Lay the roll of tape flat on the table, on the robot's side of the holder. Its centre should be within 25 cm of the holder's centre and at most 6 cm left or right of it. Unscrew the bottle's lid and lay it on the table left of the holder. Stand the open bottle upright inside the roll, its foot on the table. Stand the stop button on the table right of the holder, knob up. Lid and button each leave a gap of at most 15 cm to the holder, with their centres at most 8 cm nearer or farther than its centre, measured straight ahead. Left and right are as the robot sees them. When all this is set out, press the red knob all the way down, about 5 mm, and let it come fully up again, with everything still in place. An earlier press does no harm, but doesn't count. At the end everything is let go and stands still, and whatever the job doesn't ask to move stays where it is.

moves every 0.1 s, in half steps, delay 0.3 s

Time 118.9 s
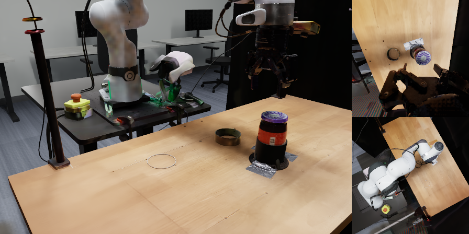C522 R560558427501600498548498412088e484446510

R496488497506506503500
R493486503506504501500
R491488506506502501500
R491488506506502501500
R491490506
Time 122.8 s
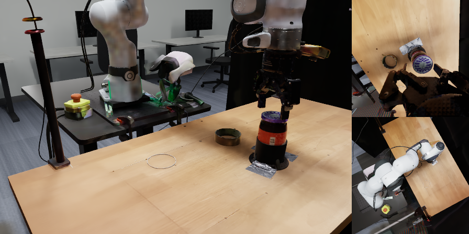C522 R562571425500600501536501407088e490454505

R508506491500500500460
R505502495500500502460
R500506502502500502460
R499506504502500502460
R499506504502500502460
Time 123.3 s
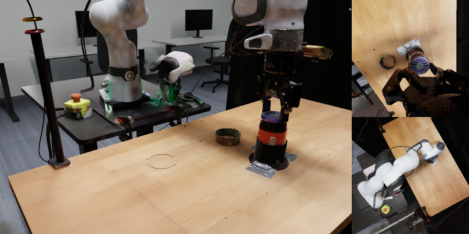C522 R564571423501600499536499407066e491454505

R499506504
R499506504
R499506504
R499506504
R499506504502482502490
R499506504502462502490
R499506504502430502490
R499506504500404502490
R498506502499384504490
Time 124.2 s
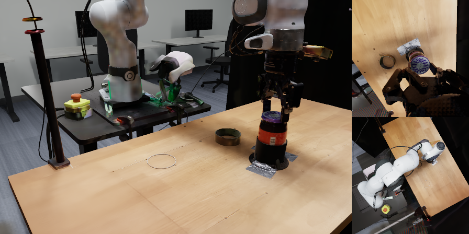C522 R564571423501600500542499409066e491455504

R498508502497374504490
R498506502497370504490
R498506502497368504490
R498506502497368504490
R498506502497368504490
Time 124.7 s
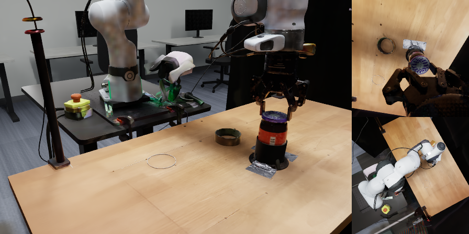C522 R564571423501600501587499450066e489455502

R498504502497374504490
R498504502497380504490
R496492501497406504490
R495482503497430504490
R495464503497458504490
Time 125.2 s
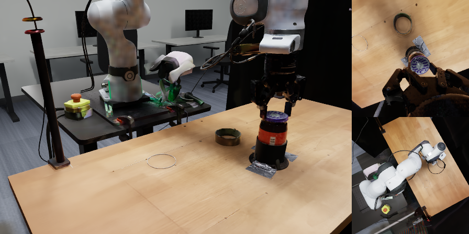C522 R564571423502600501593498537066e485455499

R493448503495476505490
R491450502495486505490
R491458502495492505490
R489468504495494505490
R484476501495496507490
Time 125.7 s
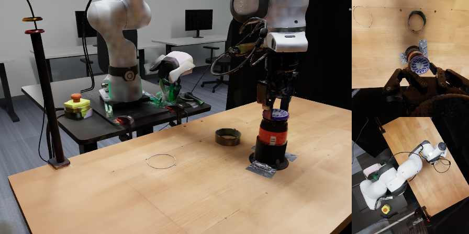C522 R565568424502600502579497561066e484455498

R482480501495496507490
R480480500495498507490
R484480501495498505490
R487484502
R491492504
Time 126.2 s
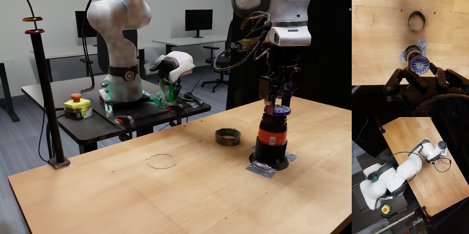C522 R565567424502600502578498563066e484454499

R493500507
R495504505
R497506504
R502504500
R505502497
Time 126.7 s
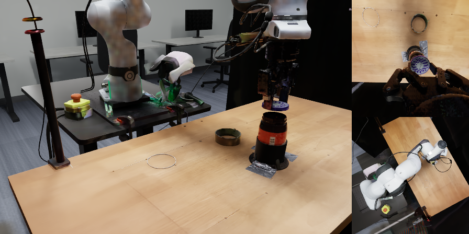C522 R563564424500600500577500564066e483452500

R505500497
R505500495
R505500495
R505500497
R503500496
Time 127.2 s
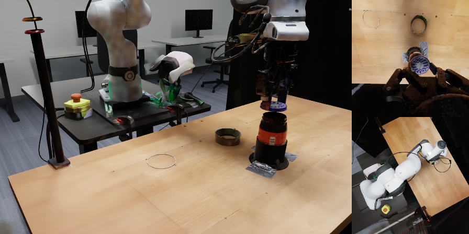C522 R563564425499600500577500563066e483452500

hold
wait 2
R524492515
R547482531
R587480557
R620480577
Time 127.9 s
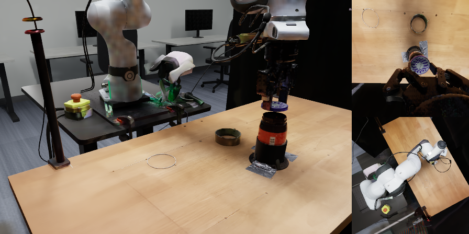C522 R563564424500600500577500563066e483452501

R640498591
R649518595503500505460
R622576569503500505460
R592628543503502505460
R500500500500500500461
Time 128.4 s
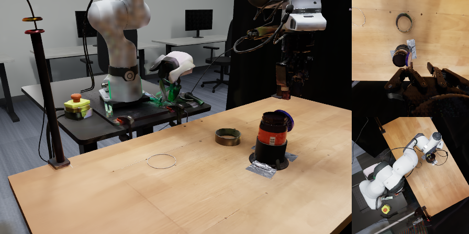C522 R583560439502600499577499564045e488454503

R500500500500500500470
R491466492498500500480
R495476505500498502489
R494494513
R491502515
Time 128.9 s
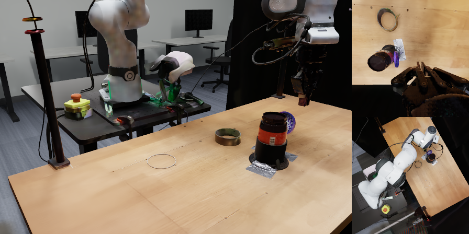C522 R592567444503600499578499563002e495459503

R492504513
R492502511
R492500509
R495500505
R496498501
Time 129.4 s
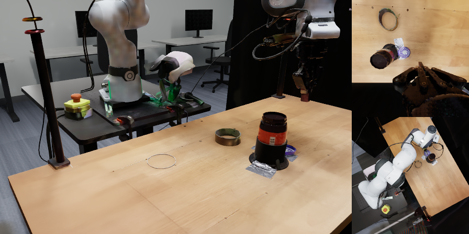C522 R592566445502600499577499563000e494458504

hold
hold
hold
hold
hold
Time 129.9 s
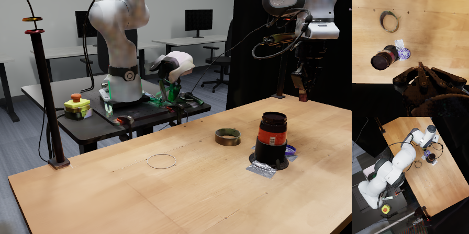C522 R591566446500600499577500563000e494458504

hold
R498502500500516498540
R496504497500532500540
R491506494498560502540
R489508494495582505540
R485512495493600505540
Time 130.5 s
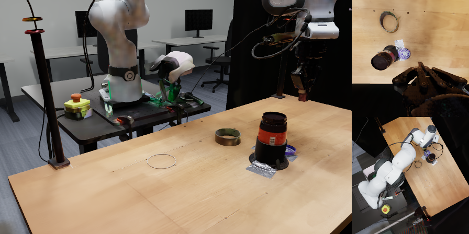C522 R590566446501600500580500560012e495458505

R485512495493610507540
R481520494493616507540
R477524492493620507540
R472542487491616506531
R468558484489612506523
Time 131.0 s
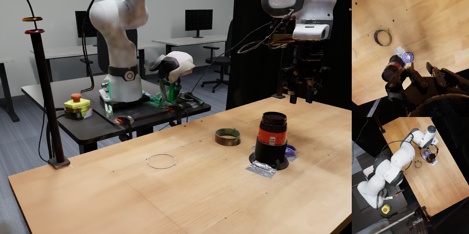C522 R587568444496600497600504507057e497458507

R468572484489598504514
R471580482487586504505
R482570485487566502500
R490560486490550500500
R502542490492532499500
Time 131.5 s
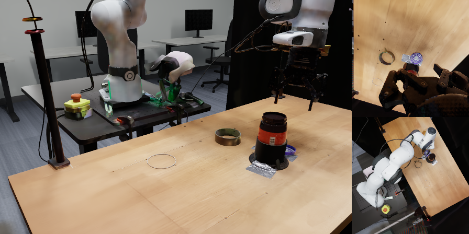C522 R580575441489599496583507445088e499459510

R509528494494520497500
R513520496497512495500
R515518497497508495500
R513518496496508497500
R513518496496506497500
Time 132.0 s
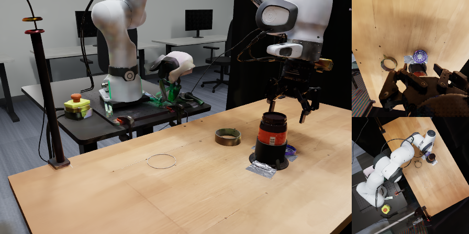C522 R577580440487599496571506430088e501461510

R511518498496504497500
R509514498
R504508499
hold
hold
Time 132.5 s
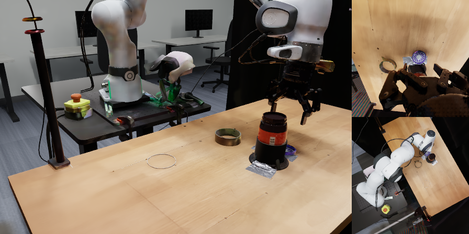C522 R578582440488599495569504428088e502462510

R500496498
R500496498
R500496498
R500496498
R500496498
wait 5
R496526497
R498552491500502500500
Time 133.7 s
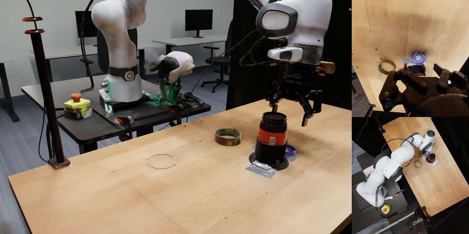C522 R579582439489599494569504428088e503463509

R496576489
R497592485500504498500
R499588486
R503578486
R506562489
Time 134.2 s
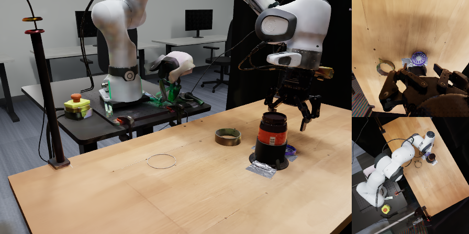C522 R578589439488599494569504428088e504465508

R508552491
R509536494
R509524494
R511514496
R511510496
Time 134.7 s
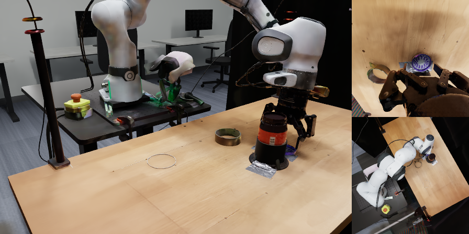C522 R576600438487599494569504428088e506471506

R509510496
R507510497
R507510497
R506510499
R506506501500502498460
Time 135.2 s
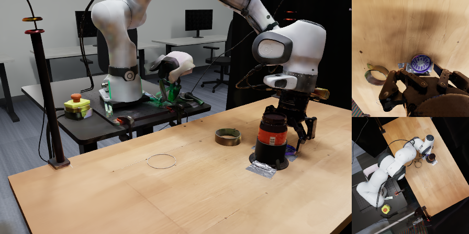C522 R577600437488599494569504428088e507472506

R504502501500500498460
R502498502500500500460
R500498502500500500460
R500498502500500500460
R498498502500500500460
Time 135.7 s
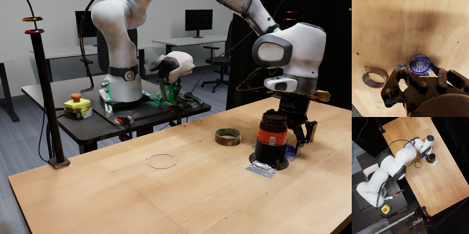C522 R578602437489599494568503427071e507473505

R498498502500500500460
R498498502500500500460
hold
hold
hold
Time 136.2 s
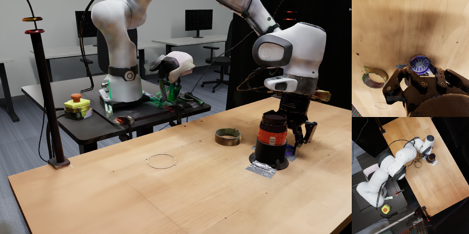C522 R578602437489599494568503426065e507473505

hold
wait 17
R506476503
R513450506
R541440522505490495490
R565438536510482492490
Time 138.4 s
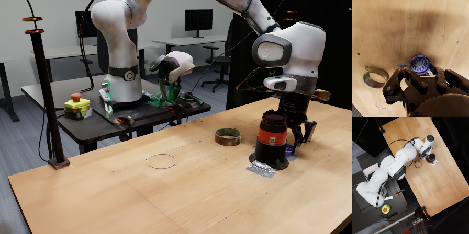C522 R578601437489599494568503427065e507472505

R581464547514474488490
R593488550517470487490
R569522533514476490490
R542546514511484496490
R521558496508492499490
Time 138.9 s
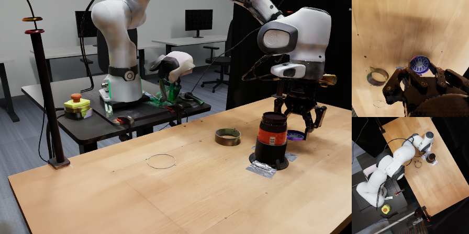C522 R589592443497600496575499433065e506470507

R515558486506496499490
R515552484
R519546485
R521534488
R520524489
